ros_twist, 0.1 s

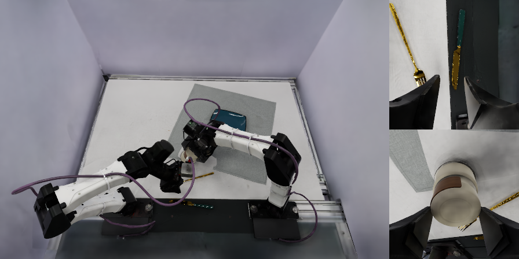R 224 38 93, 27 14 -95, -57 -78 -28, 64. L 63 86 129, -16 -72 -68, -98 2 21, 33. Camera -178 33 962, 52 0 -86, 1 -100 1

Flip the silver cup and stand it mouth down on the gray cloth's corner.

right_twist: {linear: {x: -0.049, y: -0.050, z: -0.017}, angular: {x: 0.32, y: 0.08, z: -0.57}}
right_gripper: {position: 0.036}
left_twist: {linear: {x: 0.000, y: 0.000, z: 0.000}, angular: {x: 0.00, y: 0.00, z: 0.00}}
left_gripper: {position: 0.032}
